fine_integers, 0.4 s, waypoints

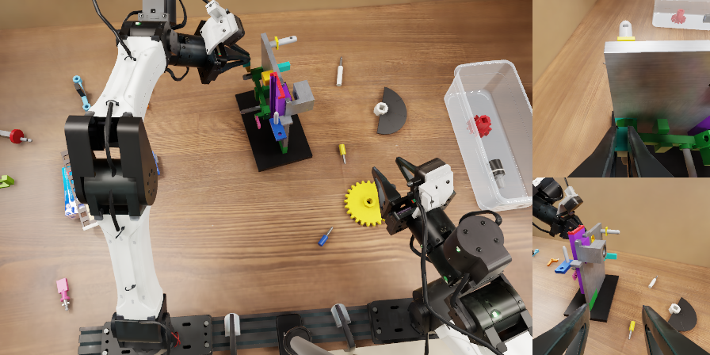R 216 -167 241, 93 35 -14, 35 -94 0, 42. L 503 56 174, 19 -85 -49, -98 -21 -2, 9. Camera -41 47 891, 37 -2 -93, -8 -100 -1
21629,-16712,24066,-21722,-3935,-18834,4159,50303,5582,17407,17672,-14468,10468,874

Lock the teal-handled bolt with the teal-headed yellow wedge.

21694,-16690,24101,-21747,-3977,-18864,4200,50018,5581,16764,17685,-14324,10308,576
